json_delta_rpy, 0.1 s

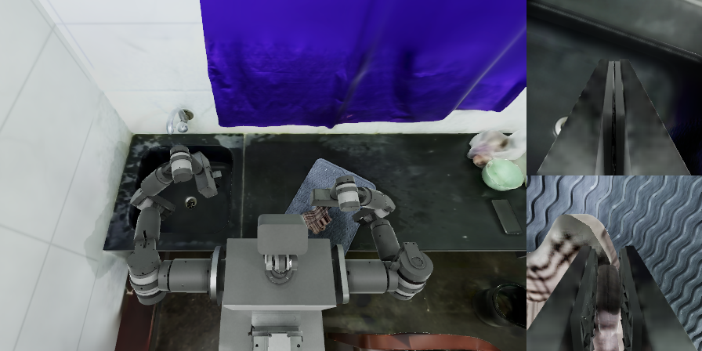R 307 -218 92, 10 0 -100, -4 -100 0, 8. L 381 241 134, 7 -23 -97, -95 -31 1, 0. Camera -122 36 1208, 46 1 -89, 0 -100 -1

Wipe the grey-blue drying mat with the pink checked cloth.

{"right": {"position": {"x": 1.4, "y": -0.2, "z": 2.5}, "rotation": {"roll": 0.3, "pitch": -0.2, "yaw": -0.2}, "grip": 0.00}}
